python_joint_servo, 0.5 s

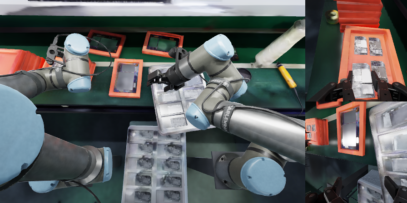R joints -41 -88 -132 -22 114 55, 340 -5 172, -1 57 -82, 0 -82 -57, 88. L joints -81 -98 -132 -24 122 -73, 461 439 101, 17 58 -80, 99 -11 13, 43. Camera 64 5 751, 34 1 -94, 1 -100 0
right.servo_j([-0.707, -1.537, -2.300, -0.388, 1.984, 0.955])
right.gripper.move(0.088)
left.servo_j([-1.417, -1.705, -2.311, -0.420, 2.130, -1.278])
left.gripper.move(0.043)

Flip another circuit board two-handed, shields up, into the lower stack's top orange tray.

left.servo_j([-1.474, -1.791, -2.301, -0.360, 2.273, -1.301])
left.gripper.move(0.032)
